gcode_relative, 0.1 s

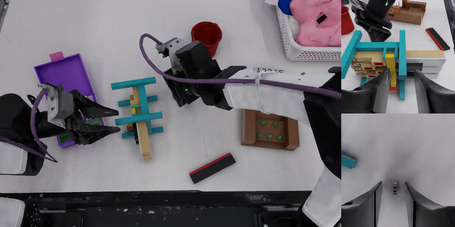R 355 -30 26, 52 37 -77, 58 -82 -1, 33. L 230 131 121, 18 -98 -2, -98 -18 2, 35. Camera -3 6 699, 40 -1 -92, -1 -100 1

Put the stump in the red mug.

T1 G91 G1 X-0.2 Y0.1 Z-1.6 A0.0 B0.0 C0.0 S32.3
T2 G91 G1 X0.2 Y-1.8 Z-2.0 A0.0 B0.0 C0.0 S36.2
